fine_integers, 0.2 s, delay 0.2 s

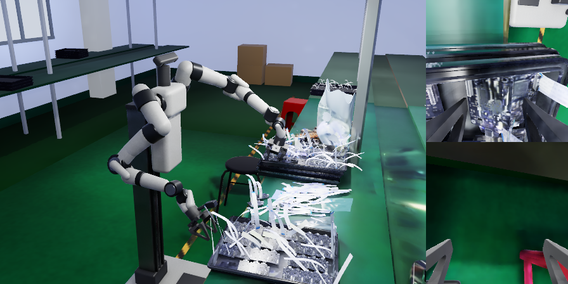R 379 -306 -52, 75 -12 -65, 3 -98 21, 89. L 512 238 88, -23 -1 -97, -97 -4 23, 54. Base. Camera 873 -1574 846, -34 88 -34, 93 36 0
37944,-30627,-5207,26938,1680,12038,8936,51156,23766,8772,21408,-20489,-2476,5427,0,0,0

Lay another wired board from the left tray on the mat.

37938,-30630,-5232,26925,1678,12044,8924,51299,23689,8744,21400,-20536,-2433,4932,0,0,11
